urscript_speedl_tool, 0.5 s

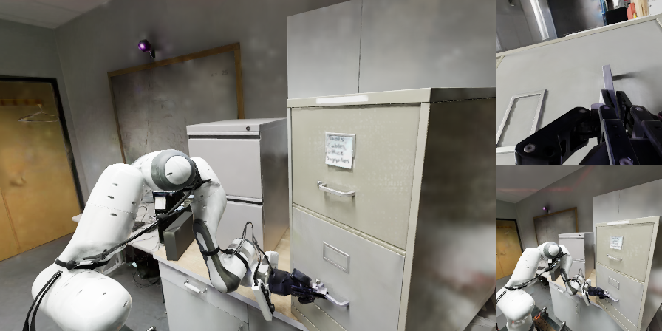R 189 536 614, 82 -14 -55, 27 95 16, 12. Camera 756, -1 23 97, 100 5 0

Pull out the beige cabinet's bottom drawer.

speedl(in_tool([0.117, -0.041, -0.054, 0.00, 0.00, 0.01]), a=5)
rq_move(254)
